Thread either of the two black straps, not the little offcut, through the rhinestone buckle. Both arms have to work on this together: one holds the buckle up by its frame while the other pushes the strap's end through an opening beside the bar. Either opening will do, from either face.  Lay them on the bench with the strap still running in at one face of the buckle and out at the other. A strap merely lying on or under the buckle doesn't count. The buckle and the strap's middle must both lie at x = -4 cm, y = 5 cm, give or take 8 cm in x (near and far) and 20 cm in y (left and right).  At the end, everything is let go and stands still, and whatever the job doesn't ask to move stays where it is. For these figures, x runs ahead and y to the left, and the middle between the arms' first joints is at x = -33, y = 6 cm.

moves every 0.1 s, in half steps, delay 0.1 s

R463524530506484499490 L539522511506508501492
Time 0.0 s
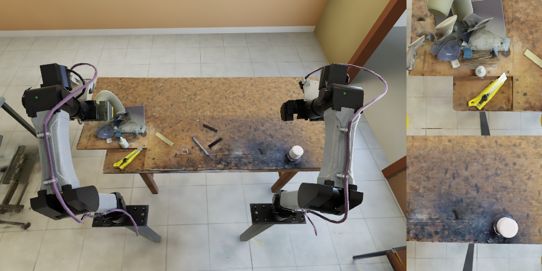C559 R588658372497589545600502503093 L411654372498587549600502501093

R426546557511466496490 L580542521514514499493
R391572568509452496483 L616564518516524499488
R385572567512448498488 L622556519522524496491
R387572569512450498483 L618552522524522495487
R385578569510448498489 L619554524523522493491
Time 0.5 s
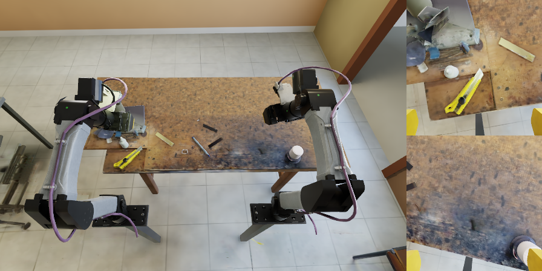C559 R572671379487589543596501527070 L431668371508588548598501482077

R381584568508446498483 L621560525523524491488
R378586565508444498489 L623562525523524491492
R378588563506442501483 L625560526524526489487
R377590559506442501489 L628560528524526487491
R378592554505440503490 L628568530522528488493
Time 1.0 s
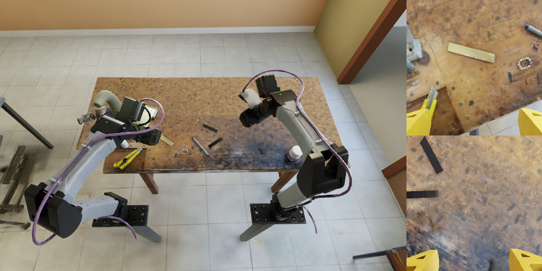C559 R549690390476590536581499558043 L456686370521585548591500459058

R379596548505440503500 L628576530520528488500
R383600545502440502500 L621586523518530488500
R384600545503442504500 L614592519518530488500
R409578536503454504500 L575588510511524494500
R434558527501466506500 L544578504506518497500
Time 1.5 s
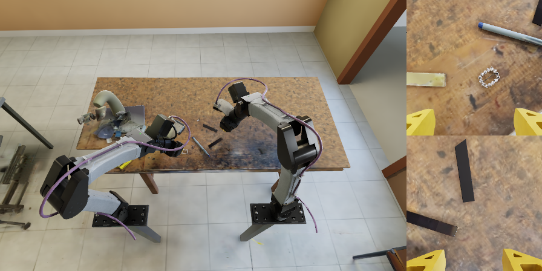C559 R531712397468592522559501581036 L475706370531584544581500442054

R460524516503478506500 L524538508507510497500
R472502512503486506500 L520510508507508495500
R477492507503490506500 L520494508507506493500
R478492504501492506500 L517494505505506495500
R478494502501494506500 L515496501503506495500
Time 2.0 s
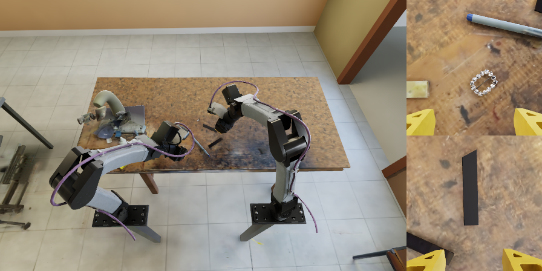C559 R525720401466592519549500587036 L479717370533584543578502438054

R480494502499494506500 L513498502503506495500
R484496501499494504500 L512500500501504496500
R489500498 L508502498
R497504494 L504504497
R501506494 L499504496
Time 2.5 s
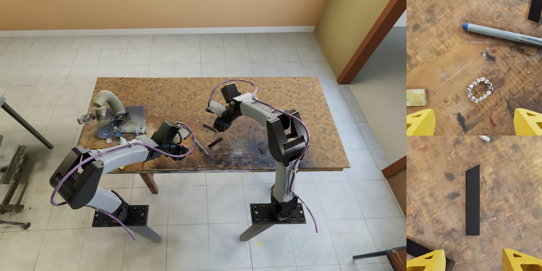C559 R523718402463591519547500588036 L480716371535583544577501436054

R501506496 L500504498
R503504495 L498502498
R503502495
R503500495
R504500497
R504500497
hold
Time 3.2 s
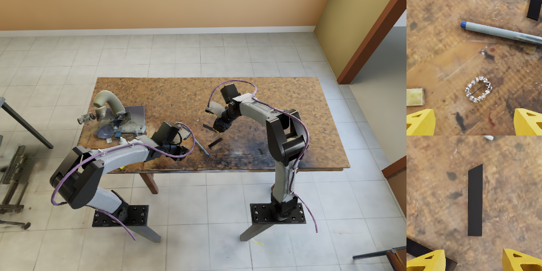C559 R522719401463591518546501589036 L480716371536583543577501436054

hold
hold
hold
hold
R490504510502502500500 L498506513502470500500
R477510519502504500500 L499514525504438497500
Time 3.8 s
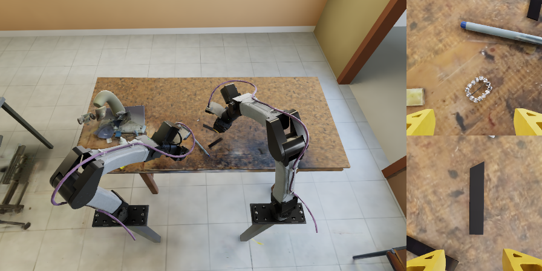C559 R523719401463591518546502589036 L481716370536583543577500436054

R468518525 L503522528504422497500
R464526525 L504524532506416497500
R469530527502508500500 L503514536509416496500
R472530532506508501500 L506506540513416493500
R476532533508508500500 L507506533513422495500
